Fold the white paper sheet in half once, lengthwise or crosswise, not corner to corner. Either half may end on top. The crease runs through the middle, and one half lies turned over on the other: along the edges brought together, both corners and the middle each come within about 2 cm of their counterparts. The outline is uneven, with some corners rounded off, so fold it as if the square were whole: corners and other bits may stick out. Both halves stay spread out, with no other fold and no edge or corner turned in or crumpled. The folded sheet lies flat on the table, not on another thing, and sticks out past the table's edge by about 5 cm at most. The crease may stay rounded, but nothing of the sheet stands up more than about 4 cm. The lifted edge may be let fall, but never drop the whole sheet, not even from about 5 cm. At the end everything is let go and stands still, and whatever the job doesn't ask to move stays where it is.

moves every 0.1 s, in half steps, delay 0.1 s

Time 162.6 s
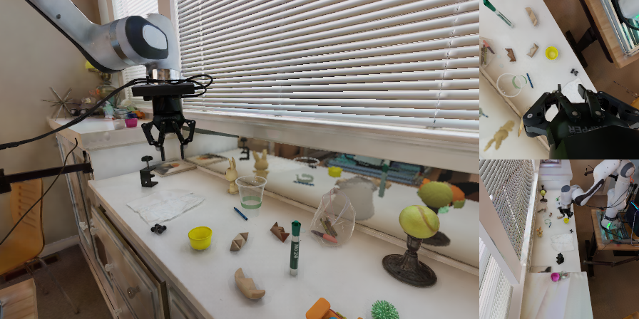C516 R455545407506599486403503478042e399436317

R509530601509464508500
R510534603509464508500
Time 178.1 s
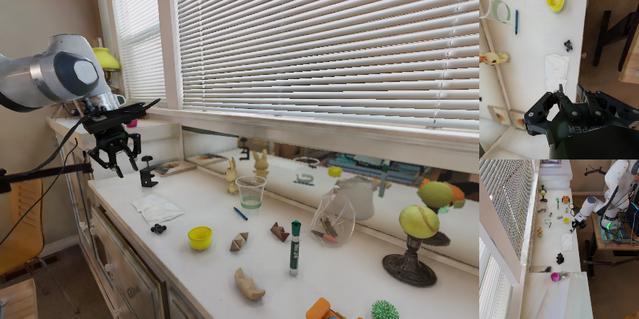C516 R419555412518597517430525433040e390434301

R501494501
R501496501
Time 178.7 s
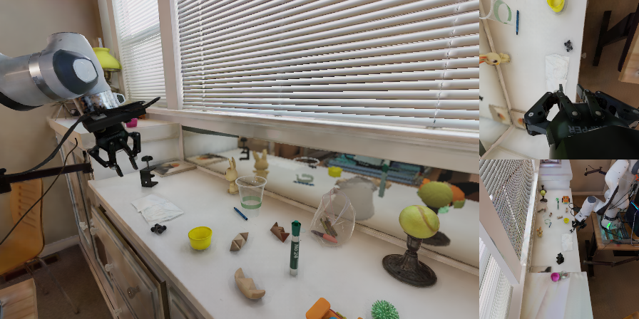C516 R419555412518597518430525433040e390434300

hold
hold
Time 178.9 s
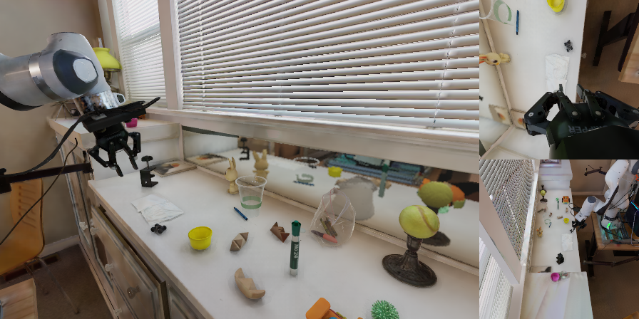C516 R419554412518597518430525433040e390434300

hold
hold
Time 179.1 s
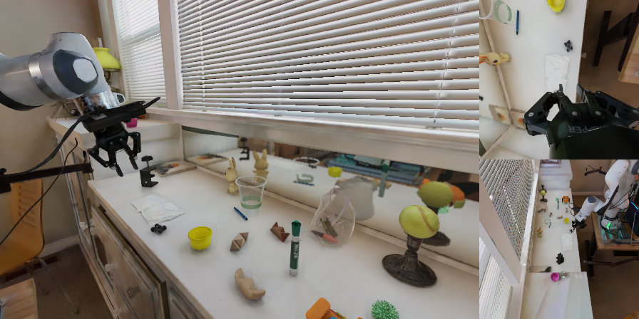C516 R419554412518597518430526433040e390434300

hold
hold
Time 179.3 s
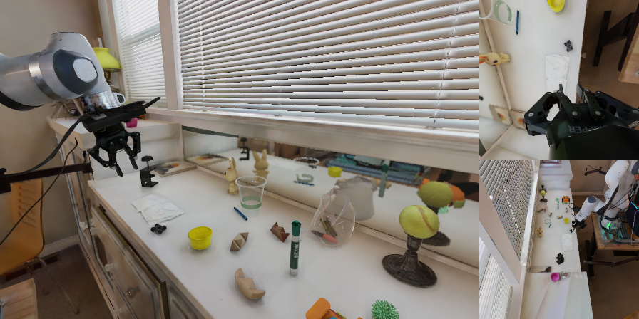C516 R419554412518597518430526433040e390434300

hold
hold
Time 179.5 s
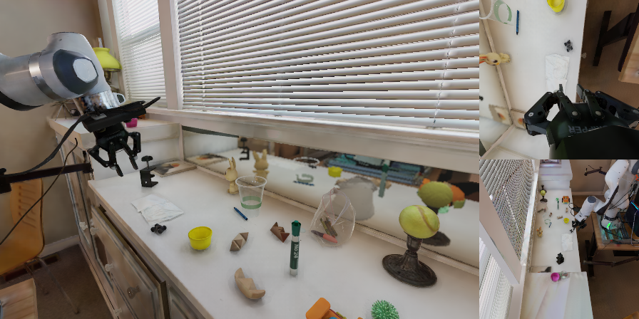C516 R419554412518597518430526433040e390434300

hold
hold
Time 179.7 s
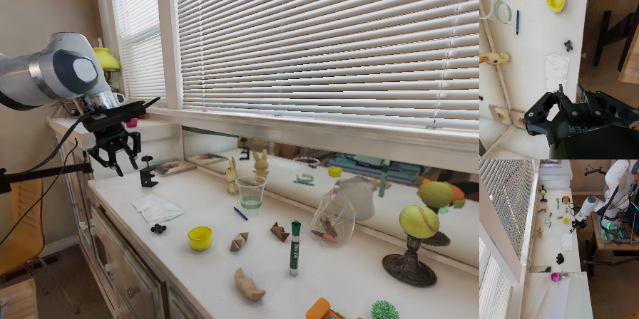C516 R419554412518597518430526433040e390434300

done
